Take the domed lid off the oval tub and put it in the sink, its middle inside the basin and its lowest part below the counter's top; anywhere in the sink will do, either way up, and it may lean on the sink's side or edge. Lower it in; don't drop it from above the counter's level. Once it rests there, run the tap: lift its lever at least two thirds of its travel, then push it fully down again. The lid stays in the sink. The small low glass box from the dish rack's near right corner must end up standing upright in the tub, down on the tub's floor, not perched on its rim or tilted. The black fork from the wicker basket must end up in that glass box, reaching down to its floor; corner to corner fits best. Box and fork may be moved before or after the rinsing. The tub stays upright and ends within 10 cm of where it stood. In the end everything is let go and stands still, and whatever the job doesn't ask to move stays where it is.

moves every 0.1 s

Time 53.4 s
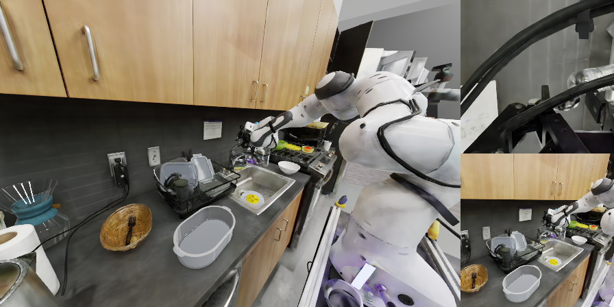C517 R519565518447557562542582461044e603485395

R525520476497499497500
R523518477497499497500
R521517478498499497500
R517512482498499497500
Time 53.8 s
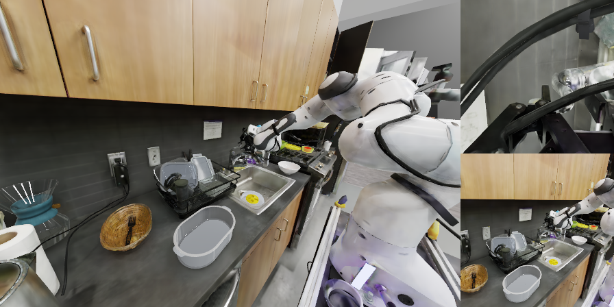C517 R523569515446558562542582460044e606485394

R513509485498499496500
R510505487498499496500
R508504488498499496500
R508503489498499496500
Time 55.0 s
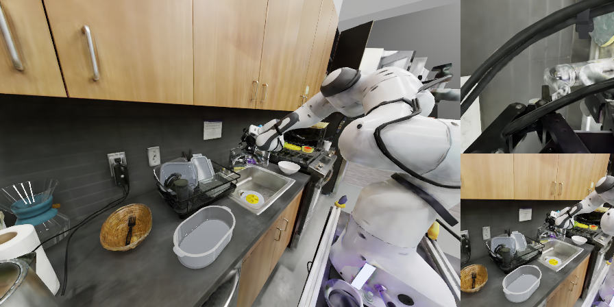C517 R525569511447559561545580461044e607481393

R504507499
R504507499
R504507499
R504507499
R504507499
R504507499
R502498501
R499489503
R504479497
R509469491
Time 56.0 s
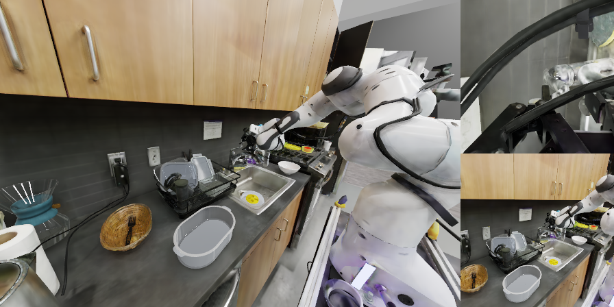C517 R526568511448561560545579459044e608479392

R515460476497503501500
R518455463495506502500
R512462446488515502495
R506469434483523503495
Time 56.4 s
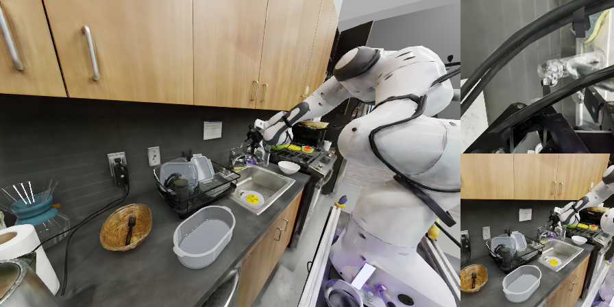C517 R534561500453566559540576448040e609465383

R498475426479529503491
R493475423478533503494
R485478421477534504491
R479483420476534505495
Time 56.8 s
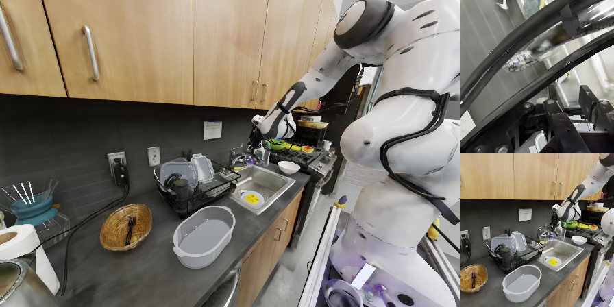C517 R535560478470579553516559421029e592445366

R467491422478532508495
R457499424479530509500
R444508429481527511500
R435515433483524512500
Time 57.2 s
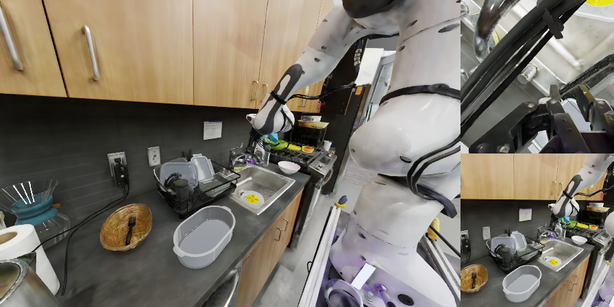C517 R528561455479588543482540410026e581436350

R428520436484523513500
R425523437484522513500
R421527440485521512500
R419529443485521512500
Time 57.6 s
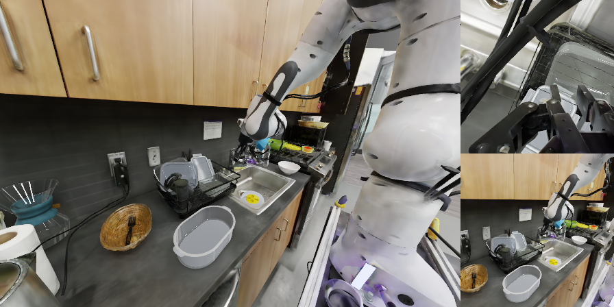C517 R511568435478591534454521414026e574436347

R414538453486518510500
R410547463486515509500
R411554480489511507500
R411558494491507505500
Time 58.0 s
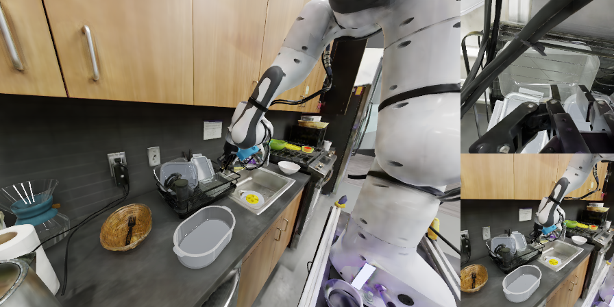C517 R494578422476594525437505422026e565440349

R423550503494503504500
R435541507497501503500
R450527507499499503500
R459516505500498502500
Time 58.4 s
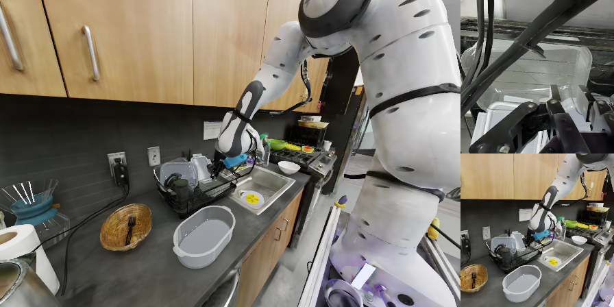C517 R484588423477595522433501425026e556447355

R464509502500497503500
R466506500500496503500
R467506498500496502500
R467507497500496502500
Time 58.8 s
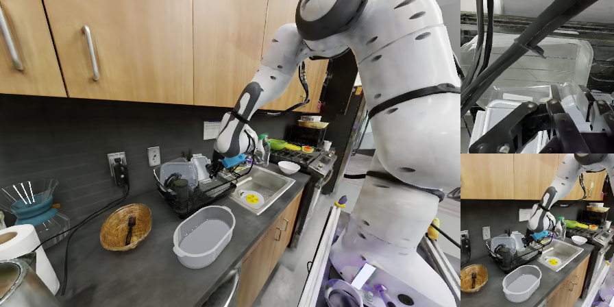C517 R482589423476594523433501426026e554449356

R471507497500496502500
R477506499500496501500
R487503503501497501500
R495500505
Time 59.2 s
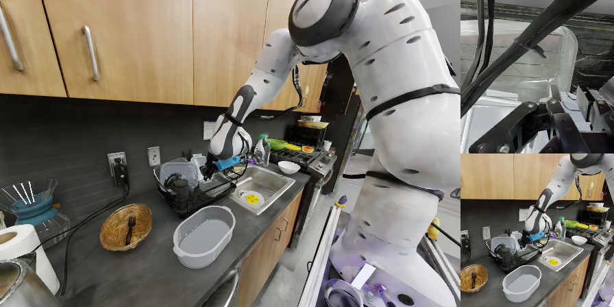C517 R475591422474594521435500424026e551451357

R500498504
R502496502
R503496501
R504497501
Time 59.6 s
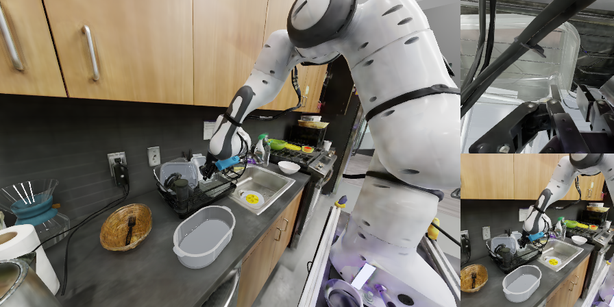C517 R475591423474594522436500423026e551452358

R504497500
R503497500
R502497499
R502497498
R502497498
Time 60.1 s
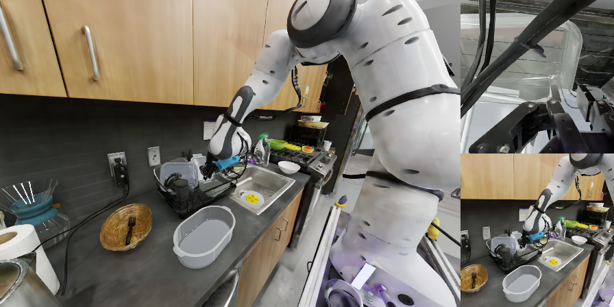C517 R475591423474594522436500423026e551452358

R502498498
R503499498
R503499498
R502500498
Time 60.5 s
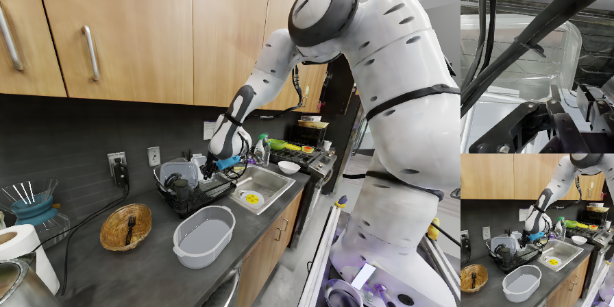C517 R475590423474594522436500423026e551451357

hold
hold
hold
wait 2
R496510497496499495500
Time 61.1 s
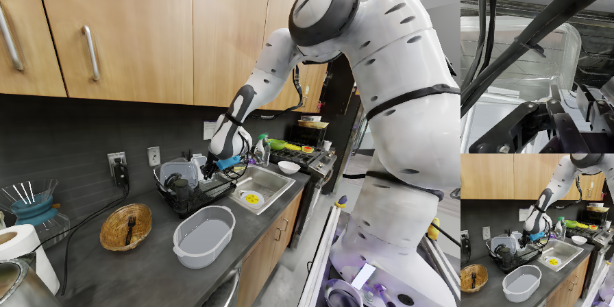C517 R476591423474594522436500423026e551451357

R492520493492498490500
R490530493489498487500
R484536495489498487500
R484539500491498489500
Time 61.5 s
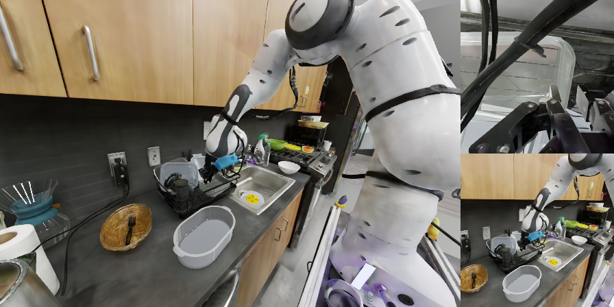C517 R476596420484598513437500422026e549454358

R485541503493499491500
R488538504494499493500
R489534505495500493500
R490525504497500495500
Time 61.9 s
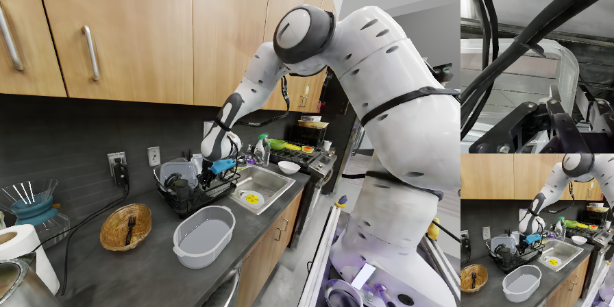C517 R474604420489599508437499422026e545459362

R491517504498500496500
R492511503498500497500
R494508502499500497500
R494507502499500497500
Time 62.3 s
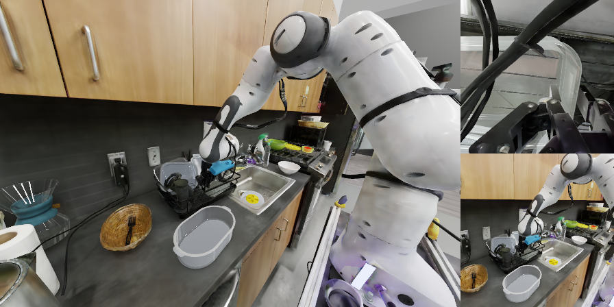C517 R474606421490599508437499422026e544462363

R495508501499500497500
R495508501
R497506502
R498504502
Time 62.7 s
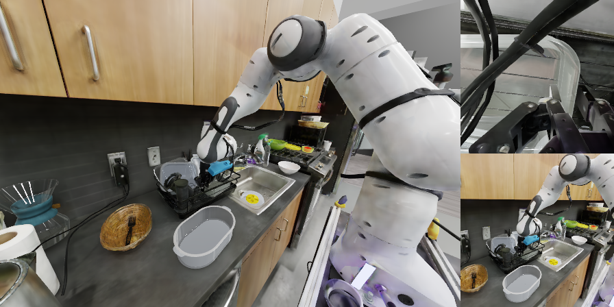C517 R473607420492599506438500422026e543463363

R499502502
R499500502
R498500502
R498500502
R498500503
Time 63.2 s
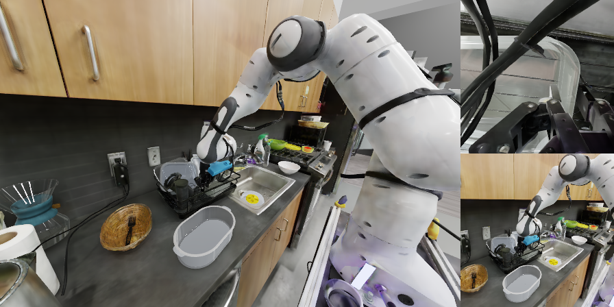C517 R473607420493600506438500422026e542463363

R498500503
R498500503
R498500503
R498500503
R498500503
R498500503500500501474
R498500503500500501474
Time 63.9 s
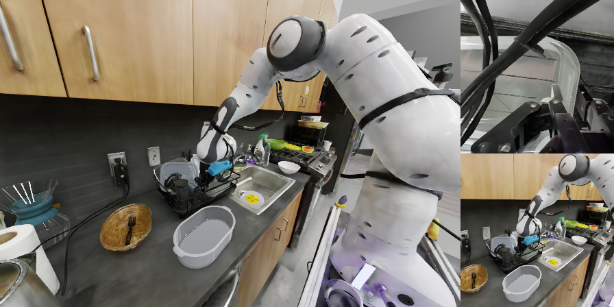C517 R473607420493600506438500422017e542463363

R498500503501500501478
R499500502501500501488
R501501499500500500491
R501502498500500500491
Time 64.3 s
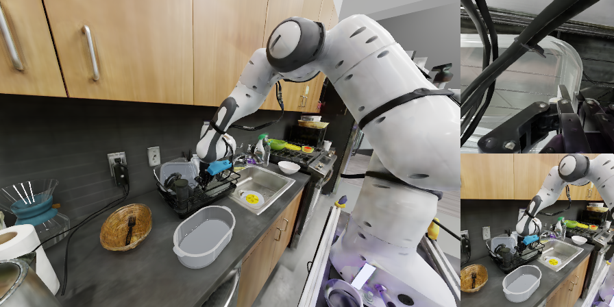C517 R472607421492599507437500422008e542464363

R501502498500500500491
R501502498
R501502498
R501502498
R501501498
R499489500501500502491
R497477502503500504491
R496455502510500511491
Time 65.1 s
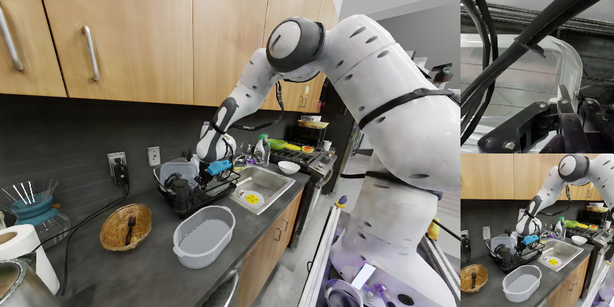C517 R471606422490599509437501422008e543463362

R497433501515500518492
R503419496516499518492
R510412490515498515493
R513411487513497512493
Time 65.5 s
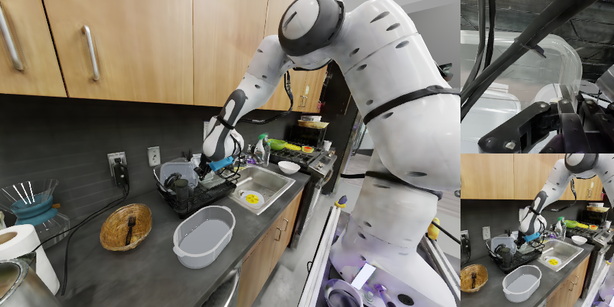C517 R468591424473594523438501422007e548454358

R514414486511497510493
R516428475506497506493
R517442466503497502493
R517456452498497498493
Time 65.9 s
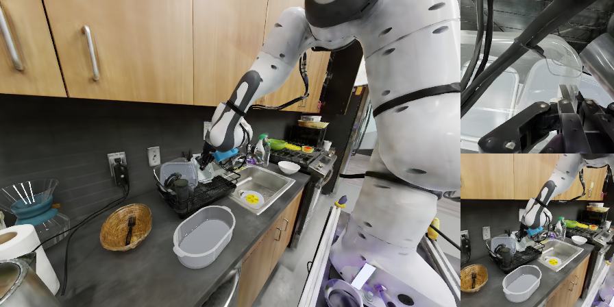C517 R469576418467590527439502420007e556444349

R517465441495497496493
R518471433492498494493
R519473429491498493493
R518478424492499492493
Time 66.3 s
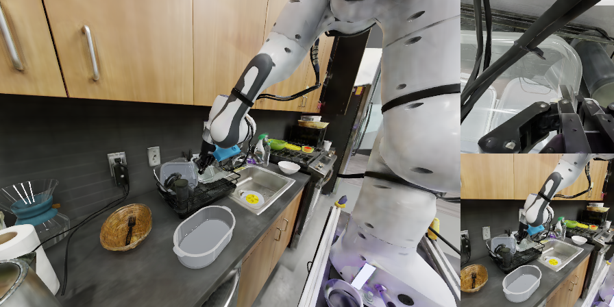C517 R471573400472594519441499419007e560439341

R517483421493499492493
R515491417494499491493
R514498415495499491493
R513502416496499490493
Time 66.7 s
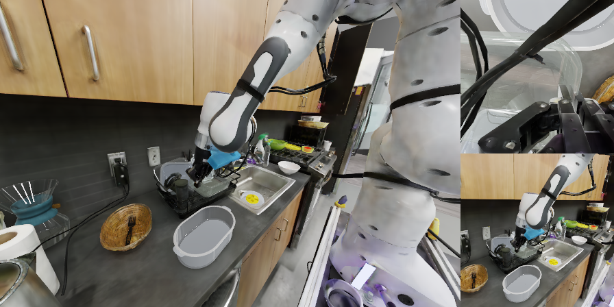C517 R472576374480597511442497418007e562436334

R512505418496500490493
R511503427497500491493
R510501436498500492493
R509498456499500494493
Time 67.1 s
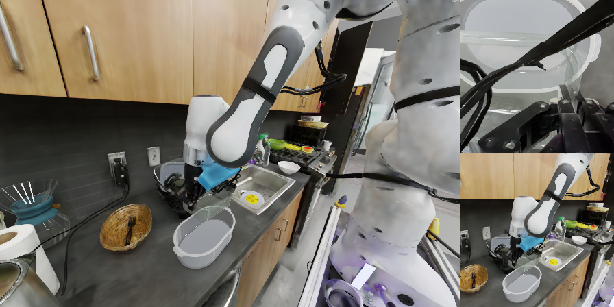C517 R473581350488599506442498418007e561436329

R508495472500500495493
R507492489501500496493
R506491498
R505489502
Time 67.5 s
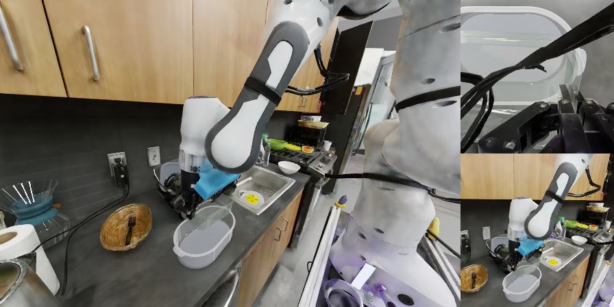C517 R474583344490599505442499418007e560436328

R505489503
R504489503
R504488503
R503488503
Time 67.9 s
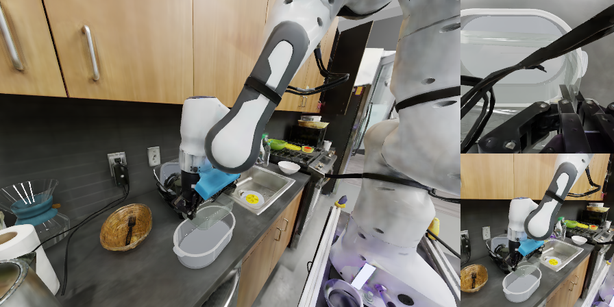C517 R475582344492600505442500418007e561436328

R502488503
R501490502
R501494501
R502498500
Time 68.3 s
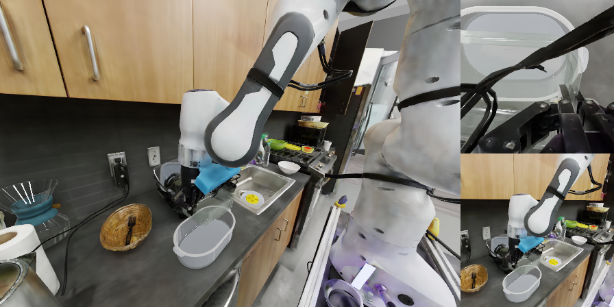C517 R474579345492599507442501418007e563435327

R502502499
R502503498
R502503498
R501503498
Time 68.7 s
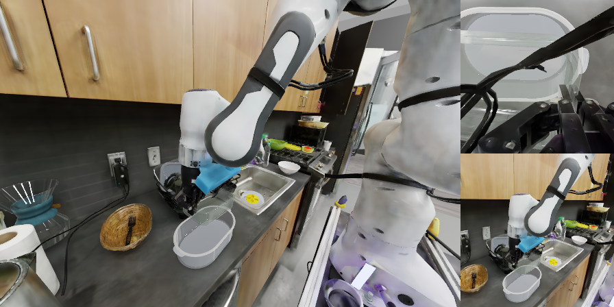C517 R475579345492599507442501418007e563435327

R500502499
hold
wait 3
R494513502
R489525504
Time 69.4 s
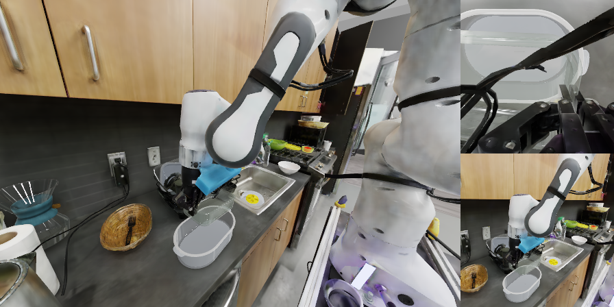C517 R475580345493599507442501418007e562436327

R486544505
R483559506
R484567505
R485570504499501501493
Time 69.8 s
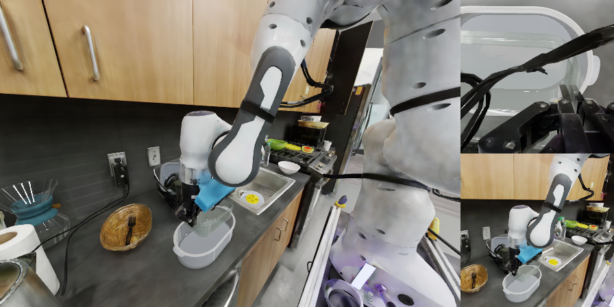C517 R474594346492599507442501418007e551441331

R487566503
R489561502
R490551502
R491543502
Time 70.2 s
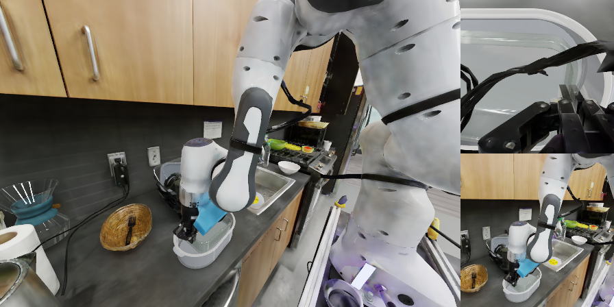C517 R474610346493600506442501419007e538451333

R494534502
R498528502
R498519502
R499515503
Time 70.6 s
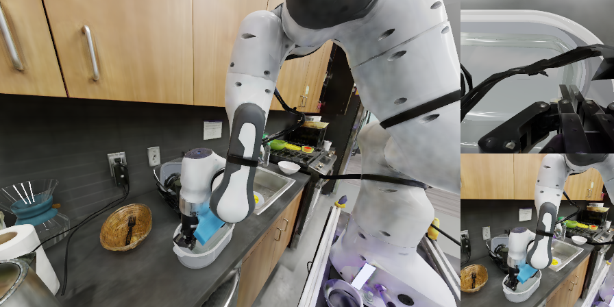C517 R474616345492599507442501418007e533455332

R499512503
R499511503
R499511503
R499511503
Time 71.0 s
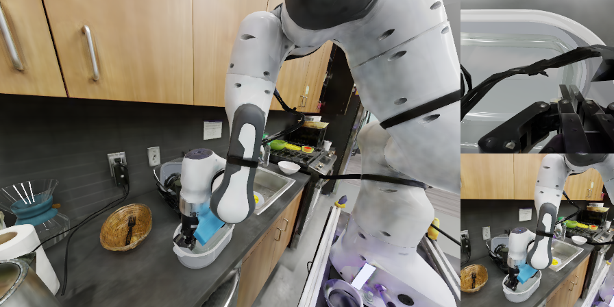C517 R474616346492599507442501419007e533456332

R499511503
R499509502
R499506501
R500504500
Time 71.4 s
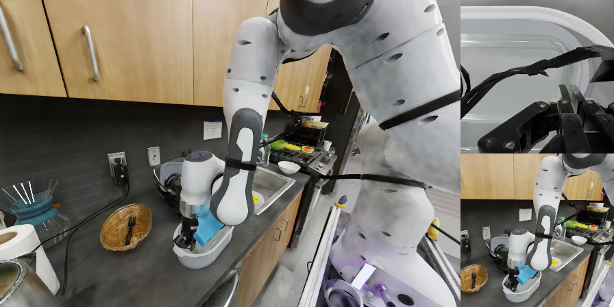C517 R473618346492599507442501419008e532457333

R500503500
hold
hold
hold
hold
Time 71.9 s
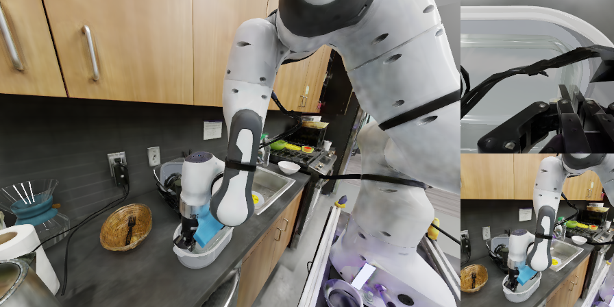C517 R473618346491599507442500419008e531458333

R500501500499500500514
R500501500499500500511
R500501500499500500511
hold
